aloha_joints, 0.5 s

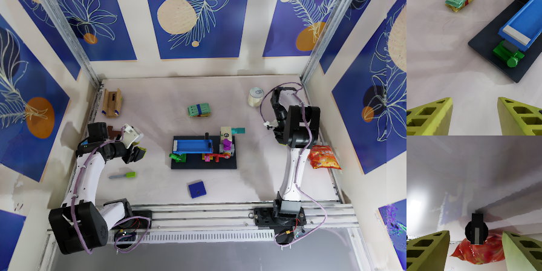R joints -5 132 101 -84 25 -43, 332 -411 31, -43 -38 -82, 69 -72 -2, 51. L joints 11 62 43 -43 39 51, 259 248 143, 46 -55 -69, -75 -66 1, 44. Camera -169 -15 949, 51 1 -86, -2 -100 -2
[0.197, 1.085, 0.749, -0.756, 0.687, 0.891, 0.48, -0.088, 2.296, 1.764, -1.474, 0.441, -0.757, 0.55]

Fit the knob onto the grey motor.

[0.197, 1.085, 0.750, -0.756, 0.687, 0.891, 0.48, -0.096, 2.273, 1.724, -1.418, 0.427, -0.759, 0.55]
